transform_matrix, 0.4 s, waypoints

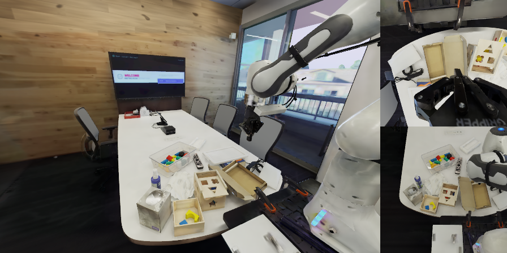R 341 53 377, -2 -5 -100, 9 99 -5, 0. Camera -106 577 656, 86 -39 -34, -41 -91 2
matrix: -0.996 0.088 -0.016 0.341 0.088 0.995 -0.047 0.053 0.012 -0.048 -0.999 0.377; gripper: 0.000

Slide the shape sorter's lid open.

matrix: -0.983 0.181 -0.011 0.416 0.181 0.983 -0.015 0.170 0.008 -0.017 -1.000 0.255
